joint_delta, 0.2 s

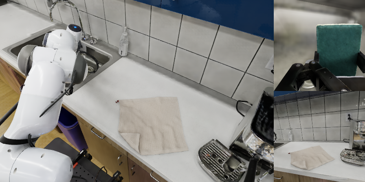R joints 24 57 24 -73 5 142 25, 572 582 54, -5 45 -89, -6 89 45, 66. Camera 2 -362 832, 58 39 -72, 56 -83 0

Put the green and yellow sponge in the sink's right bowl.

R514619513623508506464459
